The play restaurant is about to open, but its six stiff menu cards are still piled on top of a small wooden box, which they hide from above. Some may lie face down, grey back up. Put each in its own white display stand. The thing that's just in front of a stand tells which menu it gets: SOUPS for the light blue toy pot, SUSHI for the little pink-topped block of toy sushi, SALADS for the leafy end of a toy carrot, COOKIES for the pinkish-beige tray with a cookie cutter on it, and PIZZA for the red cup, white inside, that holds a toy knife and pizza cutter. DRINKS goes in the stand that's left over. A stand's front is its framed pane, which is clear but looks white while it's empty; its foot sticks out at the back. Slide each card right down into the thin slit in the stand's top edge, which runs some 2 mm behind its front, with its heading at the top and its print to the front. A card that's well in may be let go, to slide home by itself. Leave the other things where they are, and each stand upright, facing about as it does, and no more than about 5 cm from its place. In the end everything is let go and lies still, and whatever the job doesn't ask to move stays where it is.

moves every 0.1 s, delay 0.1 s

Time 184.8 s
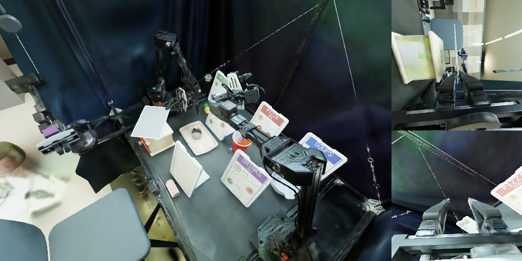C550 R562601405576496565534588466046 L462649410433500426499400501001

L504476480483519466499
L498462473475525459499
L488448470468529456499
L476435471463532457499
L464426476460534459499
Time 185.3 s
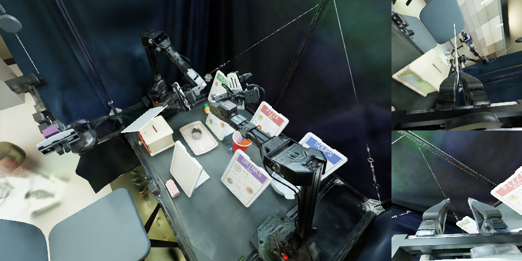C550 R562601405576496565534588466046 L459634401416520449457419539001

L454423485459534464499
L452428495461530471499
L458440503468524479499
L472459504478516487499
L487478501488508493499
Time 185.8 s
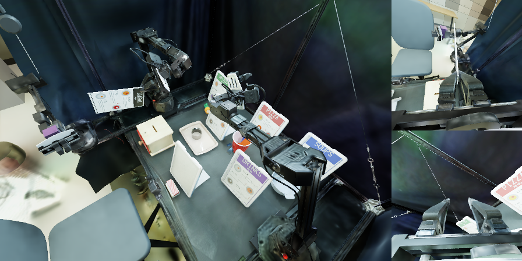C550 R562601405576496565534588466046 L439607399411539474463474589001

L497489498494502497499
L500493497496500498499
L501494496496499498499
L501494496497499499499
L502495496497499499499
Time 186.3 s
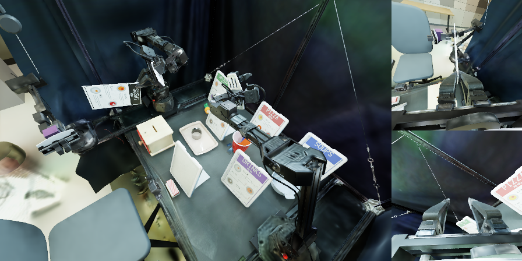C550 R562601405576496565534588466046 L437604400412540476466480592001

L501496497
L501498498
L501499498
hold
hold
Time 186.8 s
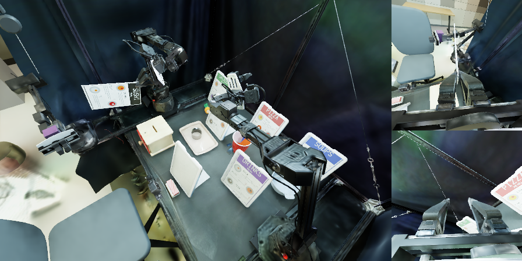C550 R562601405576496565534588466046 L437603399412541475466483592001

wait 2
L503500497497500496499
L506501493494501492499
L511502490491501487499
L514502487490501484499
L515502486489501482499
L516502485489502482499
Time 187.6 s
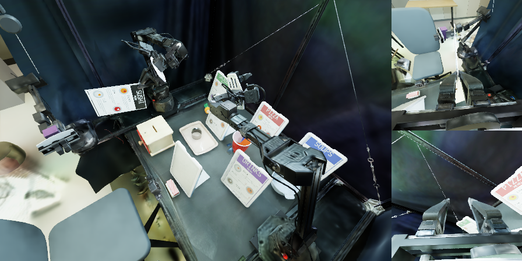C550 R562601405576496565534588466046 L441603395419551469465501594001

L517501485489502481499
L518500485489502481499
L518499485489502481499
L519499485490503481499
L519497485490503481499
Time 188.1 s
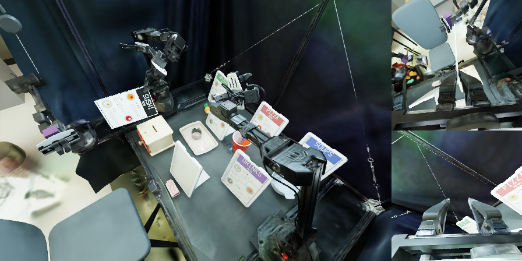C550 R562601405576496565534588466046 L449602388435565461473528592001

L519497486490503481499
L520496486490504481499
L521496486491504481499
L521495486492504481499
L521494486492504480499
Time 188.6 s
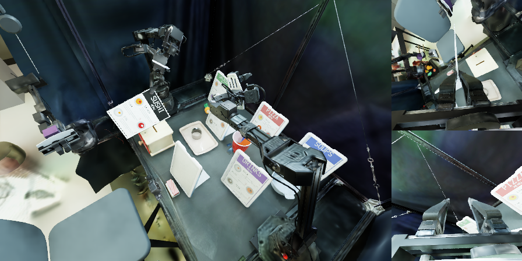C550 R562601405576496565534588466046 L458601382453574453490549587001

L522494486492504480499
L522493486492505480499
L522492486493505480499
L522492486493505479499
L522492486494505479499
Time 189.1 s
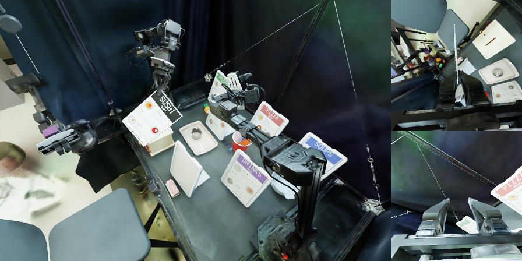C550 R562601405576496565534588466046 L467598376472579446515559579001

L522491486494505479499
L523490486495505479499
L523489486496505479499
L523488487496505479499
L522488487496506479499
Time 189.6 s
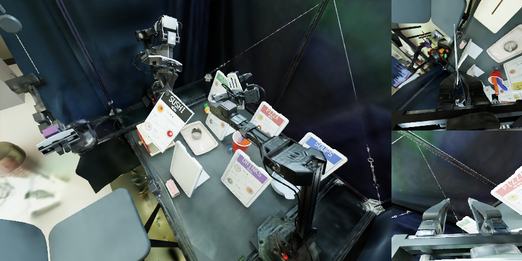C550 R562601405576496565534588466046 L478593369494580440544556570001

L522487488496506479499
L523487488497505479499
L523487488497505478499
L523487488497504478499
L516490492498502485499
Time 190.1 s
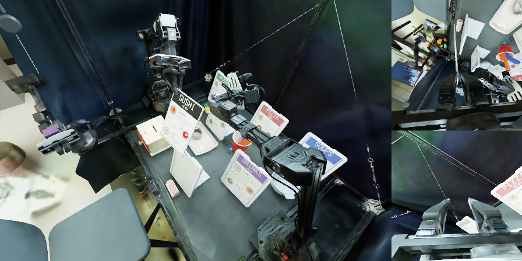C550 R562601405576496565534588466046 L487589364511576436565543563001

L514495494499502487499
L515497494499502487499
L515499494499502487499
L509505496500501492499
L505510499501499496499
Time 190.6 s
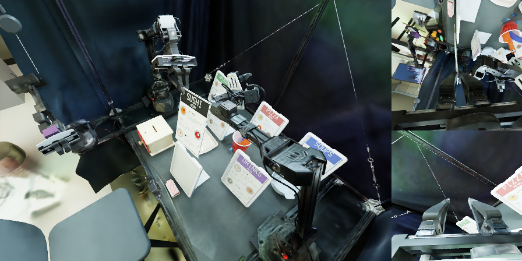C550 R562601405576496565534588466046 L493586361523571433575531559001

L502512500
L501511501
L500509502
L501508503
L500505503
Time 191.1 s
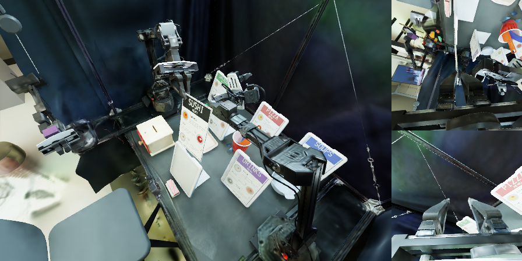C550 R562601405576496565534588466046 L494591360524571434575529559001

L500502503
L500500503
L500499503
L500499504
L500499504
L500499502
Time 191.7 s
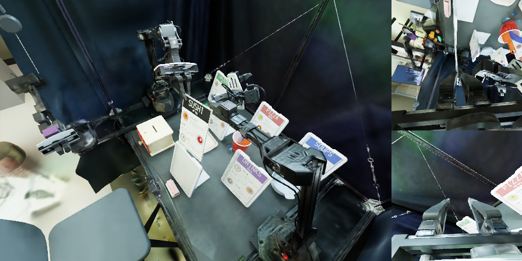C550 R562601405576496565534588466046 L494592360525571434575529559001

hold
hold
hold
L500503500500500499499
L499504500
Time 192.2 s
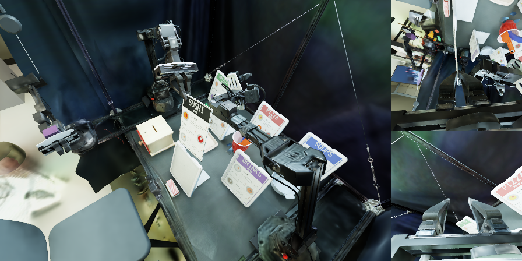C550 R562601405576496565534588466046 L495592360525571434575528559001

L499506499
L499505499
L500505499
L500503500
L499503499
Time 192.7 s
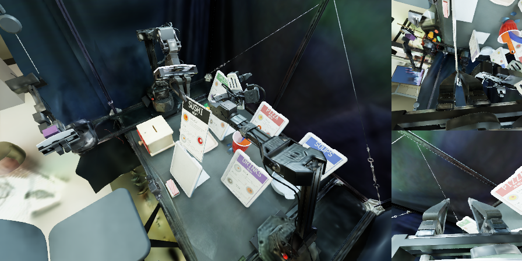C550 R562601405576496565534588466046 L494594360526571434576527559001

L499503499
L499504499
L499505498
L499508498
L499508497
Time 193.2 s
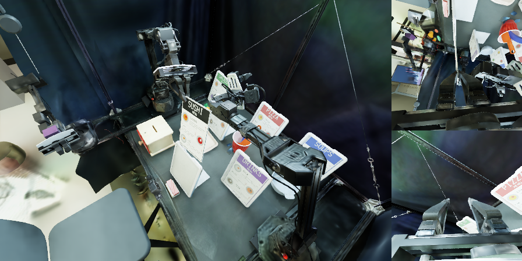C550 R562601405576496565534588466046 L494594361526570434576528559001

L499509497
L499509496
L500509496
L499508497
L499508496
L499508497
L499507497
L499507497
L501499498
L503492499
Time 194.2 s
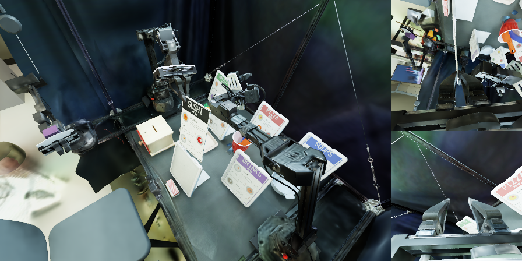C550 R562601405576496565534588466046 L494594361527569433576528559001

L503492500
L502493501
L502492501
L503491501
L503493501
